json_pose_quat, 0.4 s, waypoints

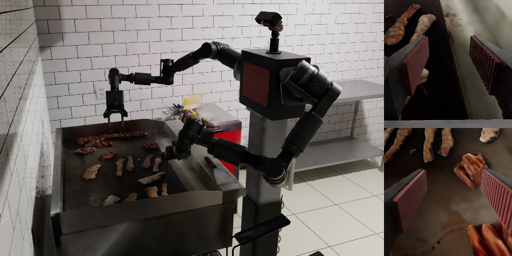R 609 -378 123, 14 76 -64, 98 -18 0, 58. L 425 23 87, -15 -84 -52, -98 18 -2, 44. Camera 845 1408 756, -32 -88 -34, -94 35 0
{"right": {"position": [0.609, -0.378, 0.123], "rotation": [0.272, -0.695, -0.581, -0.325], "gripper": 0.058}, "left": {"position": [0.425, 0.023, 0.087], "rotation": [0.371, 0.555, -0.673, 0.318], "gripper": 0.044}}

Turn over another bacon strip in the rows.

{"right": {"position": [0.610, -0.378, 0.123], "gripper": 0.060}, "left": {"position": [0.499, -0.009, 0.055], "rotation": [0.402, 0.528, -0.678, 0.315], "gripper": 0.040}}
